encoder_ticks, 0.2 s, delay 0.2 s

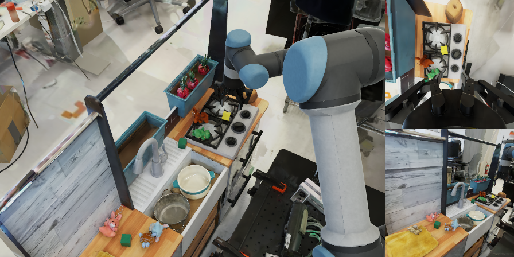R joints -220 -48 88 -130 -90 38, 613 -334 298, 0 0 -100, -98 -21 0, 54. Camera 214 539 1269, 35 -55 -76, -84 -54 0
-451,1504,3050,565,1025,2481,54

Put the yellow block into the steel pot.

-464,1646,2895,582,1024,2485,54
